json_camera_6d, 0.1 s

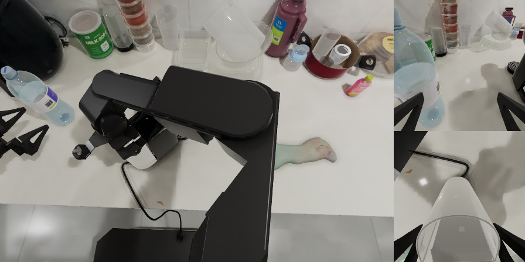R -189 25 605, 2 39 92, -68 -67 30, 88. L -472 -33 643, 56 -67 49, 83 51 -24, 98. Camera 761, -2 -39 -92
{"right": {"position": [-0.189, 0.025, 0.605], "rotation": [-0.737, 0.628, -0.250, -0.675, -0.672, 0.305], "gripper": 0.088}, "left": {"position": [-0.472, -0.033, 0.643], "rotation": [0.096, -0.540, -0.836, 0.825, 0.513, -0.236], "gripper": 0.098}}

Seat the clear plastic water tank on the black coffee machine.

{"right": {"position": [-0.196, 0.025, 0.610], "rotation": [-0.737, 0.627, -0.251, -0.675, -0.671, 0.305], "gripper": 0.047}, "left": {"position": [-0.472, -0.033, 0.643], "rotation": [0.096, -0.539, -0.837, 0.826, 0.513, -0.235], "gripper": 0.100}}
